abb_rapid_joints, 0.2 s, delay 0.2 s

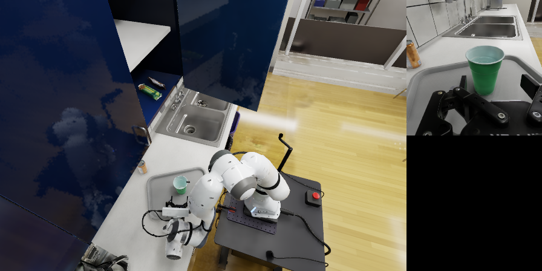R joints 41 34 6 -118 -60 89 -23, 449 152 124, 30 -91 -27, -95 -31 -4, 88. Camera 163 588 1287, 20 -61 -76, -95 -30 0
MoveAbsJ [41.4,33.8,6.2,-117.9,-59.9,88.6,-23.1], vmax, fine, tool0;
g_MoveTo 88.0;

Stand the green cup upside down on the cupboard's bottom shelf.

MoveAbsJ [39.6,41.8,4.0,-115.4,-63.1,92.2,-22.0], vmax, fine, tool0;
g_MoveTo 87.6;
